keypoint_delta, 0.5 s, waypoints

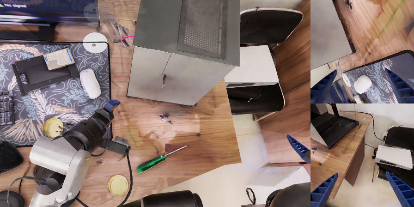R 601 664 136, -37 58 73, 90 2 44, 102. L -26 776 197, 36 74 57, -38 67 -64, 102. Camera 866, 16 94 30, 99 -16 0

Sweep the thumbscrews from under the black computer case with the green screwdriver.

L585518506427469580561542414
